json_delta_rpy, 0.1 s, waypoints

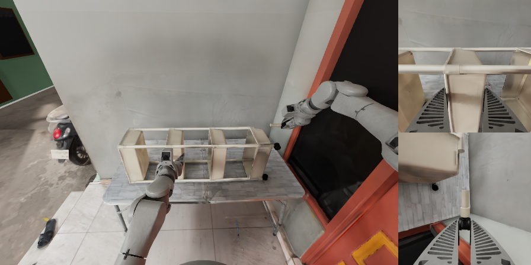R 796 -461 289, 63 -1 -78, 78 -1 63, 25. L 653 136 197, 94 0 -34, 0 -100 0, 82. Base. Camera 41 24 733, 84 -2 -55, -1 -100 1

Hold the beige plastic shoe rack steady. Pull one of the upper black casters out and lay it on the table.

{"right": {"position": {"x": 0.2, "y": -4.6, "z": 5.3}, "rotation": {"roll": 0.2, "pitch": 0.1, "yaw": 0.0}, "grip": 0.00}, "left": {"position": {"x": -0.5, "y": -3.2, "z": -0.1}, "rotation": {"roll": 0.0, "pitch": 0.3, "yaw": 0.4}, "grip": 0.35}}
